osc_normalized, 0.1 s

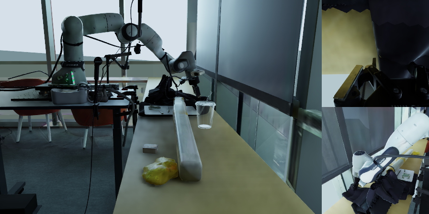R 776 252 18, 27 0 -96, -1 100 0, 66. Camera 512 -1566 365, 0 98 -22, 100 0 0

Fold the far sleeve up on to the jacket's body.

[-0.001, 0.002, 0.003, 0.000, 0.000, 0.000, -0.49]
